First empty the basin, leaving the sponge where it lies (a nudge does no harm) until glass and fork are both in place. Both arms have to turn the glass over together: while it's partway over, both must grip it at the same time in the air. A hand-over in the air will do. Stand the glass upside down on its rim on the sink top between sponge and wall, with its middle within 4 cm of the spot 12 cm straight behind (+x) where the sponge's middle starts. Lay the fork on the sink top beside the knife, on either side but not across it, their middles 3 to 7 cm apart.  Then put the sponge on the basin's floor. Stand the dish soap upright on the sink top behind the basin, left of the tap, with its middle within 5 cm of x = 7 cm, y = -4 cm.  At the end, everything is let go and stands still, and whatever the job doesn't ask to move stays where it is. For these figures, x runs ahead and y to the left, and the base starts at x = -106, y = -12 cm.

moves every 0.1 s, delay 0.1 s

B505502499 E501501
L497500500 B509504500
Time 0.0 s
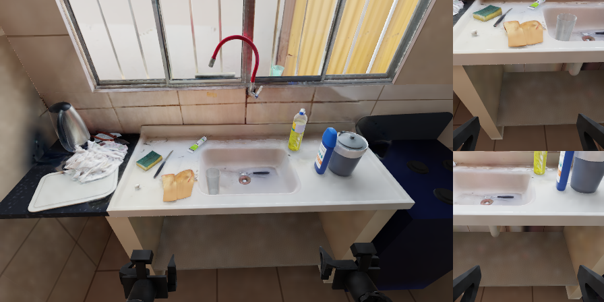C540 R578651328498533595600499502089e574646169 L452656324498538592600501501089e460644165 E500540

L498500500 B513507500
B517509501
L498500500 B518510501
B518510501
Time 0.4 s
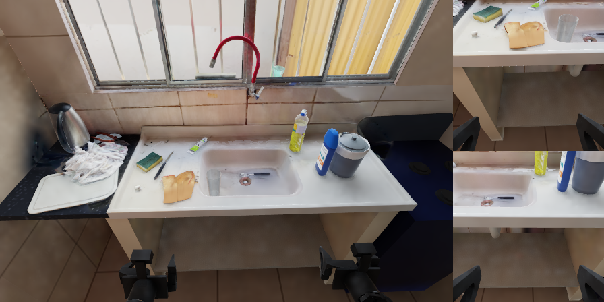C540 R581653328498533594600499503089e578648169 L455658322497538592600501502089e464646164 E500540

B518510500
B518510500
B518510501
B519510501
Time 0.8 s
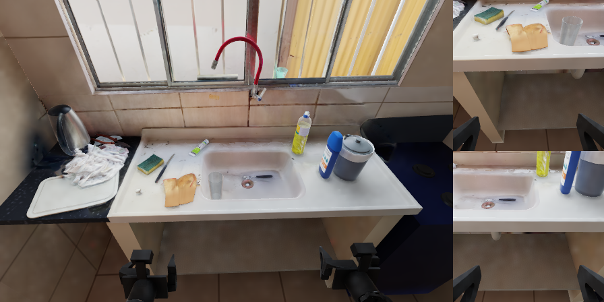C540 R576652328500533595600499501089e570646169 L450657325499538592600501500089e456645166 E500540

B519510501
B519510501
B518510501
B518510501
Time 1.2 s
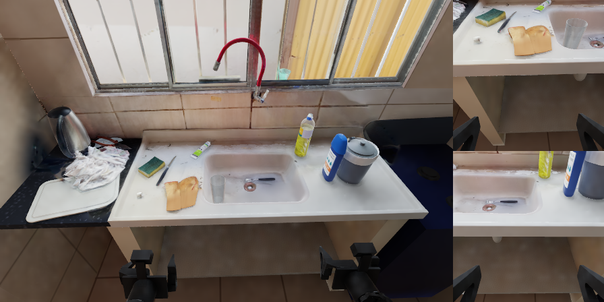C540 R575655326500533595600499500089e567649166 L449660324500538592600501499089e453648165 E500540

B518509501
B518509501
B518509501
B518510501
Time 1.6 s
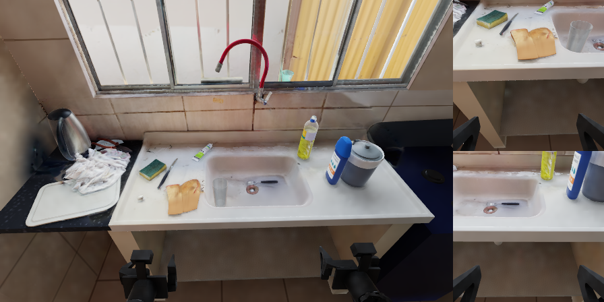C540 R574654323499533595600499501089e569648163 L449659319499538592600501501089e455647160 E500540

B518510501
B519510501
B519510501
B519510501
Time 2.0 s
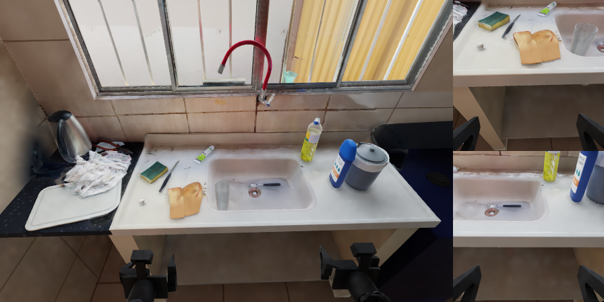C540 R578653329498533595600499502089e575647169 L452658324498538592600501502089e461646165 E500540

B518510501
B518510501
B518510501
B518510501
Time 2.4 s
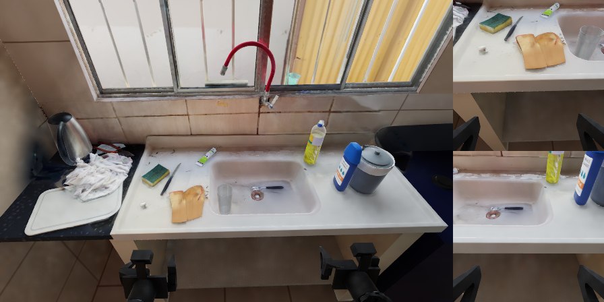C540 R575654326499533595600499502089e570648166 L449659321498538592600501501089e456647163 E500540

B518510501
B518510501
B518510501
B519510501
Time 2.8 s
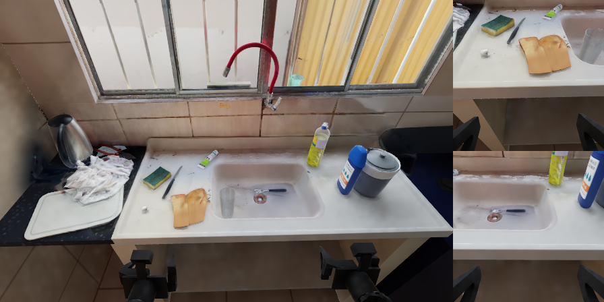C540 R578652329499533595600499501089e573646170 L452657326499538592600501500089e458645167 E500540

B519510501
B519510501
B518510501
B518510501
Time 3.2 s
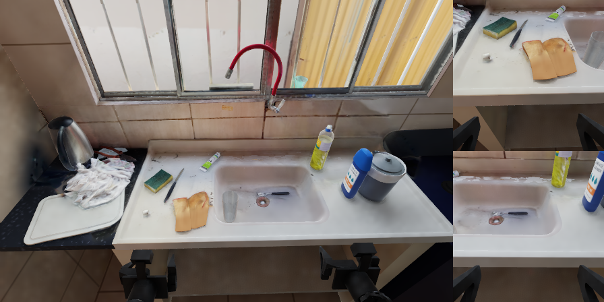C540 R578654330499533595600499502089e573648170 L452659326498538592600501501089e459647167 E500540

B518510501
B518510501
B519510501
B519510501
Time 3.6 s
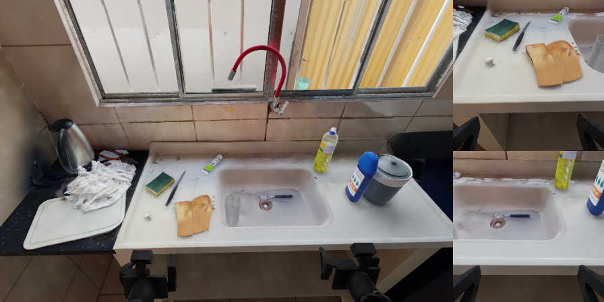C540 R578653330498533595600499502089e574648171 L452659325498538592600501502089e460646167 E500540

B519509501
B518509501
B518510501
B518510501
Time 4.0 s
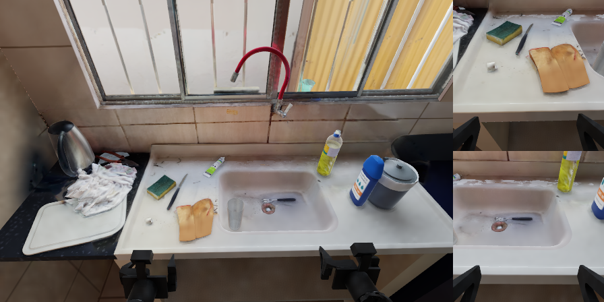C539 R577652331499533595600499501089e572646172 L451657327499538592600501501089e458645169 E500540

B518510501
B518510501
B518510501
B518510501
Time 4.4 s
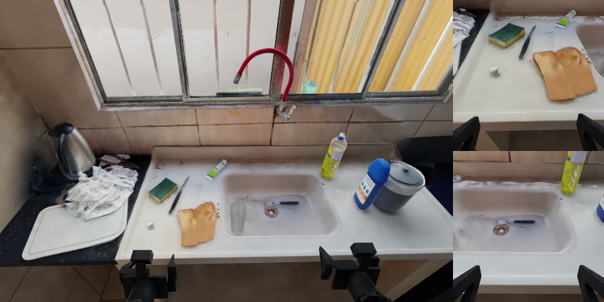C540 R580653330498533595600499502089e575647170 L454658325498538592600501501089e461646167 E500540

B518510501
B519510501
B519510501
B519510501
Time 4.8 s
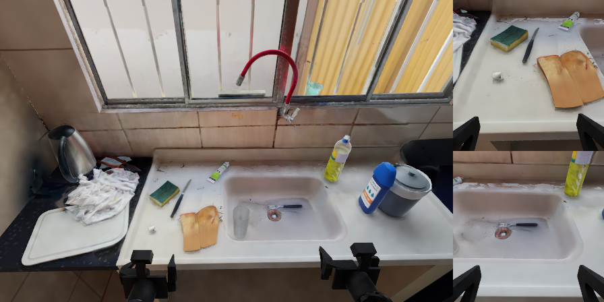C539 R577651328499533595600499501089e571646169 L451657325499538592600501501089e457644166 E500540

B518510501
B518510501
B518510501
B518509501
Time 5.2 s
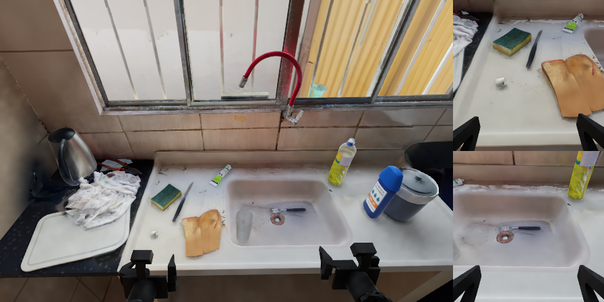C540 R574648327500533595600499500089e567643168 L448654325500538592600501500089e453641167 E500540

B518509501
B518510501
B518510501
B519510501
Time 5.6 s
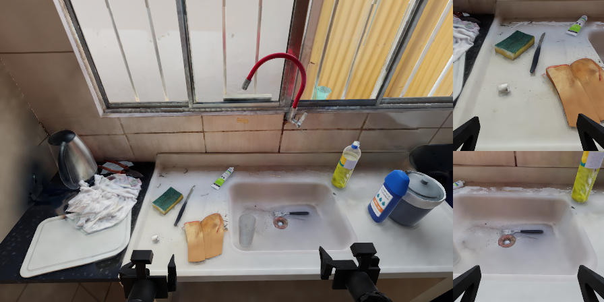C540 R576655324499533595600499501089e571650164 L450660320499538592600501501089e457648161 E500540

B519510501
B519510502
B519510501
B518510501
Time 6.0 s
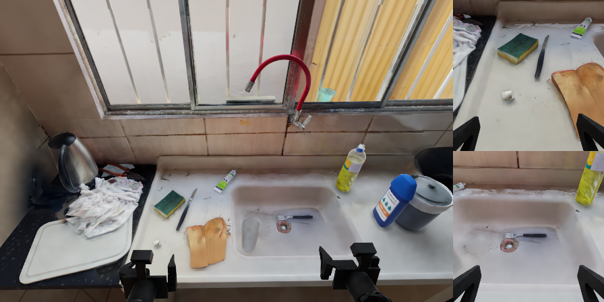C540 R581648328500533595600499500089e575643169 L455653325500538592600501500089e461641167 E500540

B518510501
B518510501
B518510501
B518510501
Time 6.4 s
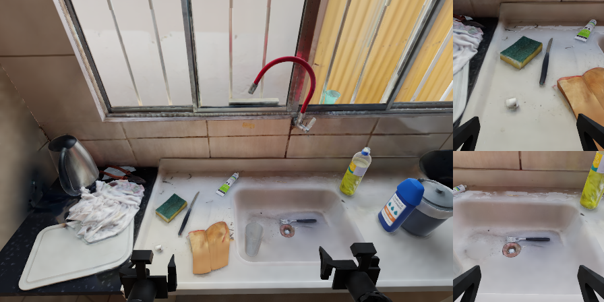C540 R576654326499533595600499501089e571648167 L450659323499538592600501501089e457647164 E500540

B518510501
B518510501
B519509501
B519509501
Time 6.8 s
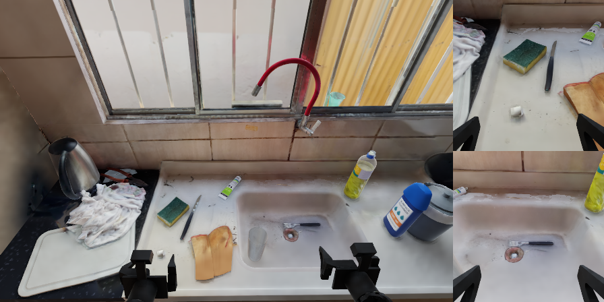C539 R579656330499533595600499501089e574650170 L454661326499538592600501501089e460649168 E500540

B519509501
B518510501
B518510501
B518510501
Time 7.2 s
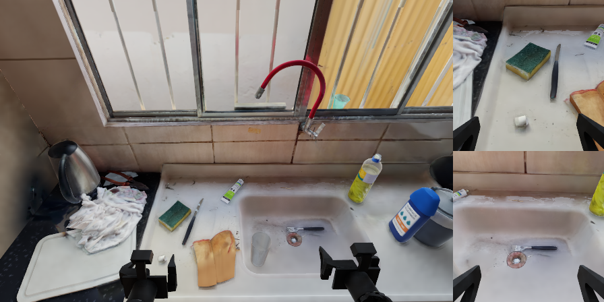C540 R575651329499533595600499501089e570645170 L449656325499538592600501501089e456644167 E500540

B514508501
B510505501
B506503501
hold
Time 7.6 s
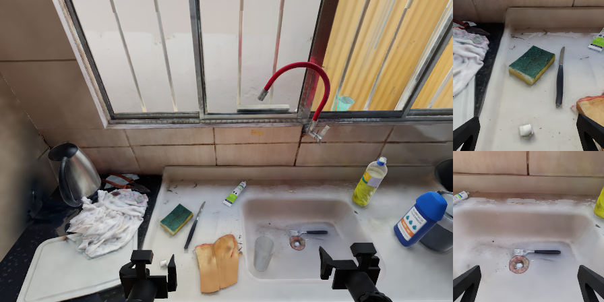C540 R577654327499533595600499501089e572648167 L451659323499538592600501501089e458647164 E500540

hold
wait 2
R491505500498497500500
R482509500496494499500
R473512500494492499500
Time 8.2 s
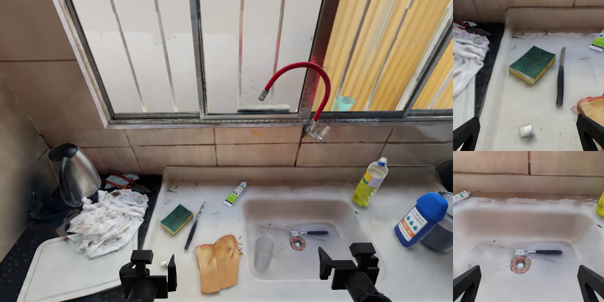C540 R573655326496535594600500505089e573649167 L451659322499538592600501501089e458647164 E500540

R472513501493491498500
R472513502493491498500
R473513502494491498500
R473513502494491498500
